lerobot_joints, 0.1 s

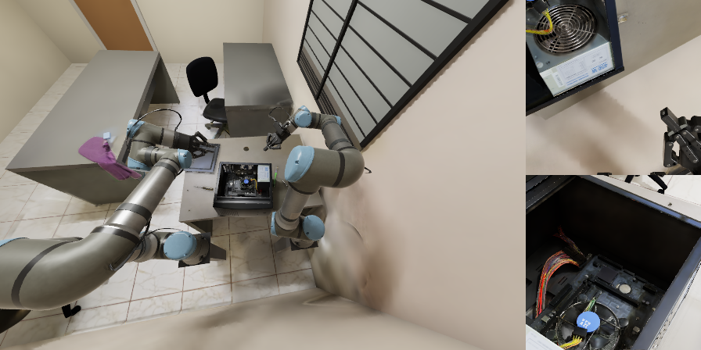R joints 74 -77 96 -75 -53 -145, 494 -142 322, -26 72 -64, 91 41 9, 1. L joints 80 -102 119 -128 -143 -84, 419 158 443, 10 -81 -58, 88 -20 43, 22. Camera -110 5 1075, 48 -12 -87, -13 -99 6
{"right_j1.pos": 74.3, "right_j2.pos": -77.3, "right_j3.pos": 95.9, "right_j4.pos": -74.7, "right_j5.pos": -53.0, "right_j6.pos": -144.6, "right_grip.pos": 2, "left_j1.pos": 80.0, "left_j2.pos": -101.9, "left_j3.pos": 119.4, "left_j4.pos": -127.8, "left_j5.pos": -142.5, "left_j6.pos": -84.3, "left_grip.pos": 25}

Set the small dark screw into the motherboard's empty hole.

{"right_j1.pos": 74.0, "right_j2.pos": -75.9, "right_j3.pos": 94.7, "right_j4.pos": -69.0, "right_j5.pos": -49.4, "right_j6.pos": -147.6, "right_grip.pos": 0, "left_j1.pos": 79.4, "left_j2.pos": -100.2, "left_j3.pos": 122.4, "left_j4.pos": -137.0, "left_j5.pos": -145.4, "left_j6.pos": -92.7, "left_grip.pos": 25}
